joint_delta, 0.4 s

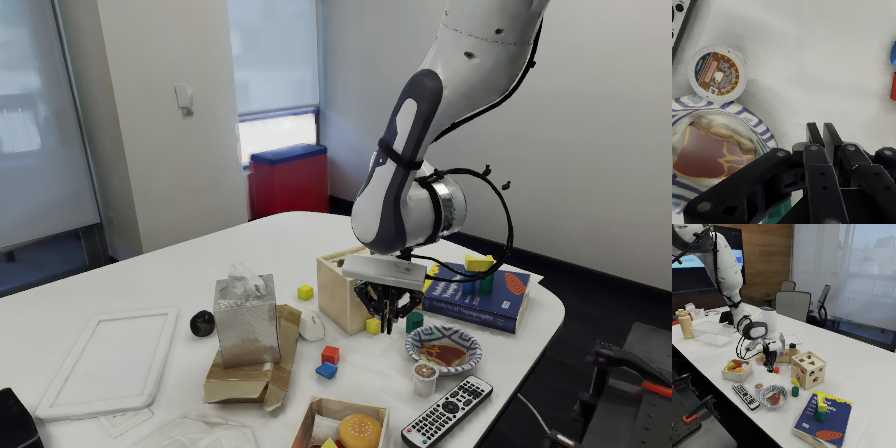R joints -1 43 -7 -120 14 164 50, 556 -88 101, 2 1 -100, 94 33 3, 7. Camera 154 534 599, 60 -71 -36, -77 -64 -2

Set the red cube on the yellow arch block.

R545572478637490416553546
